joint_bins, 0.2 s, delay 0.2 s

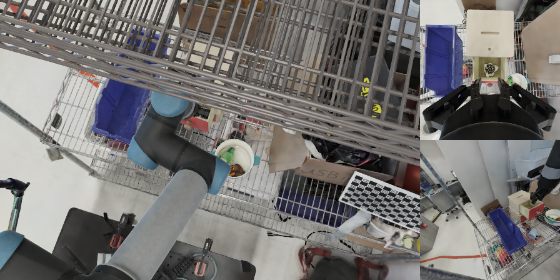R joints -191 -77 111 -140 -87 -9, 598 36 257, 27 0 -96, -1 -100 0, 42. Camera 241 -146 1362, 25 9 -96, 32 -95 0

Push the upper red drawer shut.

124 126 161 74 134 125 186
